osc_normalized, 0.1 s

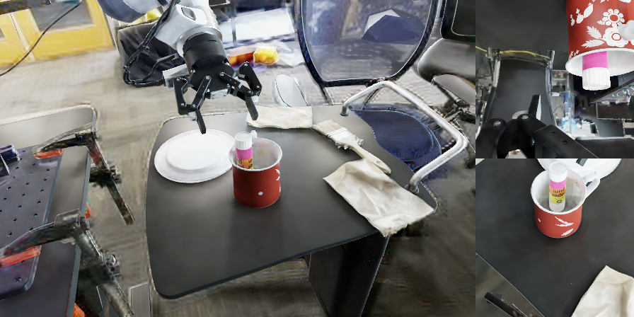R 445 26 146, 5 -82 -57, 100 6 -1, 88. Camera 346 -420 431, 18 77 -62, 95 -29 -8

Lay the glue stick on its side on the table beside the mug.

[0.000, 0.000, 0.000, 0.000, 0.000, 0.000, -1.00]
